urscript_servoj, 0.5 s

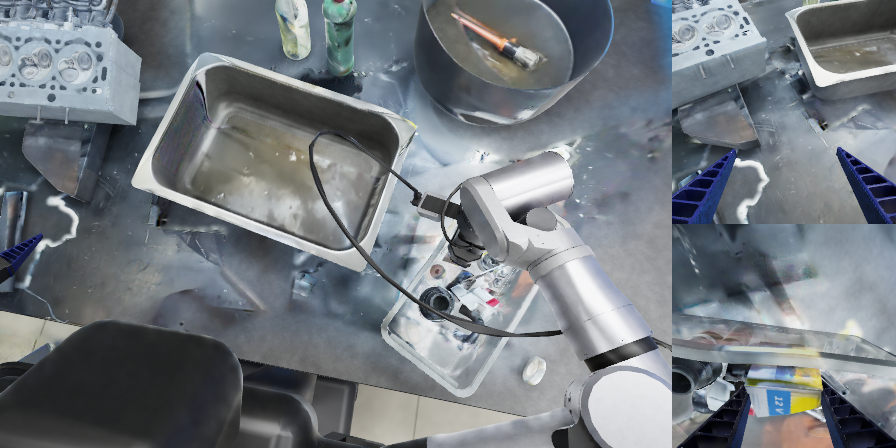R joints 81 -132 -85 -97 77 -77 48, 373 -376 111, -1 -1 -100, 95 -32 0, 62. L joints 65 51 69 -130 125 51 136, 251 420 217, 77 -30 -57, -37 -93 -2, 103. Camera 182 -169 874, 24 6 -97, 17 -98 -2
servoj([1.4118, -2.3100, -1.4886, -1.6847, 1.3375, -1.3521, 0.8372]) # right
rq_move(101) # right
servoj([1.1278, 0.8871, 1.2098, -2.2637, 2.1787, 0.8961, 2.3723]) # left
rq_move(0) # left

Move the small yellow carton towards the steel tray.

servoj([1.2715, -2.3023, -1.4184, -1.6592, 1.2847, -1.4188, 0.8140]) # right
rq_move(114) # right
